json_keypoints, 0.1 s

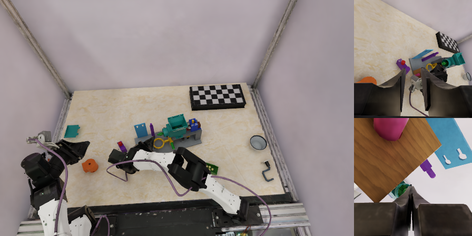R 348 50 113, 84 -28 -46, 53 60 61, 0. L 267 307 252, 95 -24 -21, -7 -81 58, 32. Camera -131 -43 983, 56 -3 -83, -6 -100 0
{"right": {"points": [246.5, 83.9, 168.1, 342.5, 43.8, 107.3, 353.0, 55.7, 119.5]}, "left": {"points": [153.0, 335.7, 277.6, 264.8, 286.2, 266.9, 268.5, 328.2, 236.8]}}

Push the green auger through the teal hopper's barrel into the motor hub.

{"right": {"points": [247.9, 80.9, 176.1, 344.8, 38.9, 118.1, 355.2, 50.8, 130.4]}, "left": {"points": [152.7, 335.5, 277.4, 264.6, 286.5, 266.4, 268.2, 327.8, 236.9]}}
